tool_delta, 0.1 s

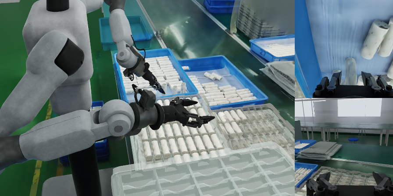R 182 546 726, 86 23 45, 46 0 -89, 89. L 80 813 1253, 59 79 18, -28 -1 96, 45. Camera 926, 0 57 82, 100 0 0

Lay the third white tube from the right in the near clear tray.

L500500505500500500501
